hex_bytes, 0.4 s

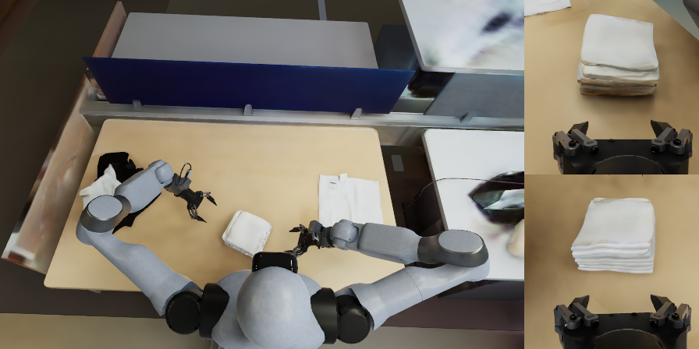R 137 1240 391, -59 79 18, 29 0 96, 89. L -190 1254 518, 59 76 -26, -40 0 -92, 89. Camera 1330, 2 87 50, 100 -3 0

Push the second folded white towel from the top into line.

done
